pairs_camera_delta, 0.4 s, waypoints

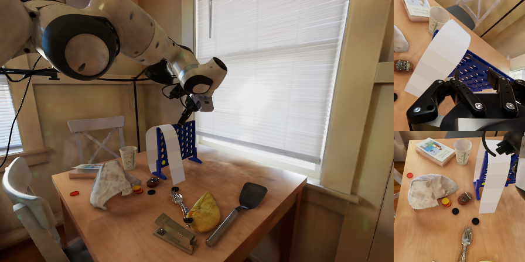R -74 -47 920, -46 57 68, 32 -61 73, 57. Camera 434, 0 -97 -23

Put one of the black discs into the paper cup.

position x=-22 y=+43 z=-58 rotation rx=+15.0 ry=-16.7 rz=-22.8 grip=-1
